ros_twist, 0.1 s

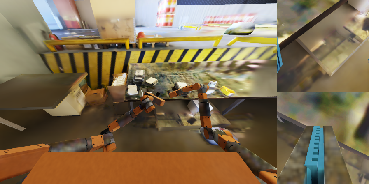R 658 -340 129, 56 25 -79, 47 -88 5, 0. L 547 -176 179, 58 -51 -63, -66 -75 0, 64. Base. Camera 59 -1 704, 74 1 -67, 0 -100 -2

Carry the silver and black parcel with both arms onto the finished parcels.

right_twist: {linear: {x: 0.070, y: 0.041, z: -0.060}, angular: {x: -0.02, y: 0.16, z: 0.82}}
right_gripper: {position: 0.000}
left_twist: {linear: {x: 0.000, y: 0.000, z: 0.000}, angular: {x: 0.00, y: 0.00, z: 0.00}}
left_gripper: {position: 0.064}
cmd_vel: {linear: {x: 0.000, y: 0.000}, angular: {z: 0.00}}
